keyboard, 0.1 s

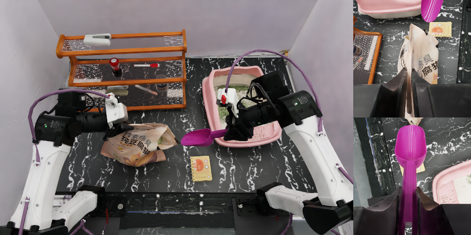R 148 658 333, -73 68 7, 21 12 97, 20. L -149 648 355, 86 43 26, 20 18 -96, 7. Camera 934, -1 86 51, 100 1 0

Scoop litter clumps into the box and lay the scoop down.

R> a9 r1 w1 e1 l2 x20 L> x7
